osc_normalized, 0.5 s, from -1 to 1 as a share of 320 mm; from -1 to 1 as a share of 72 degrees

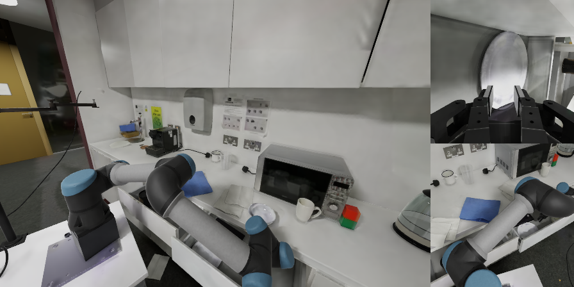R 577 302 -121, -78 -5 -62, -62 -4 79, 27. Camera 774 -135 585, -51 80 -31, 84 55 3

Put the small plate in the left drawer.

[0.000, 0.002, -0.052, -0.003, 0.010, 0.010, 0.38]
